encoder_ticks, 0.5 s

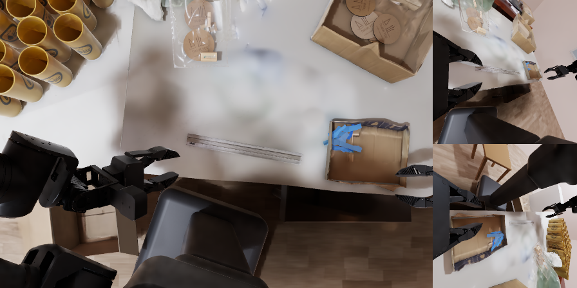R joints 63 -111 -25 -80 -55 -32 74, 351 -345 97, -25 68 -69, 97 22 -13, 44. L joints 23 133 -40 -150 30 -16 28, 220 181 97, 42 -62 -66, -91 -24 -35, 44. Camera 265 124 851, 5 -3 -100, 33 -94 4
2762,783,1758,1139,1426,1688,2888,44,2313,3558,1597,346,2385,1866,2371,44

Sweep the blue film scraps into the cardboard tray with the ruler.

done
